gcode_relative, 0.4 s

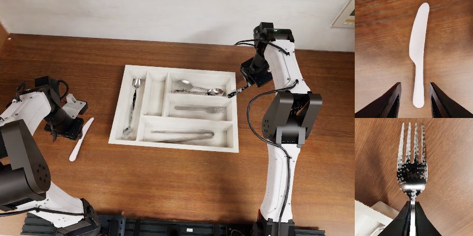R 512 -246 73, 8 -4 -100, -82 -58 -5, 7. L 278 359 50, 3 1 -100, -18 -98 -1, 36. Camera -6 7 794, 45 1 -90, 6 -100 2

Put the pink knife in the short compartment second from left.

T1 G91 G1 X-27.2 Y42.6 Z3.4 A0.0 B1.7 C-7.9 S0.0
T2 G91 G1 X-0.8 Y0.0 Z-15.7 A0.2 B0.0 C0.6 S35.9
